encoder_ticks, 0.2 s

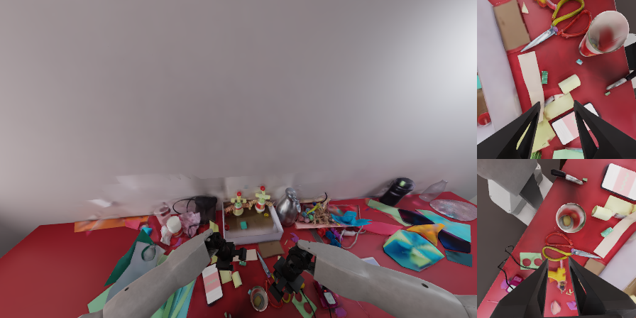R joints -30 -53 69 117 25 -16 72, 328 -117 162, -16 21 -97, 76 65 2, 34. L joints 17 41 -50 -101 -19 28 65, 422 86 114, -5 -39 -92, -99 16 -1, 55. Torso joints -157. Base. Camera 153 62 894, 84 -1 -55, -1 -100 0
1710,1439,2836,3374,2329,1865,2869,34,2245,2515,1476,898,1828,2368,2790,55,-157,0,0,2048

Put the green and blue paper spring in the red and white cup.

1720,1396,2805,3370,2259,1917,2850,34,2284,2480,1434,928,1779,2397,2811,48,-157,0,0,2048
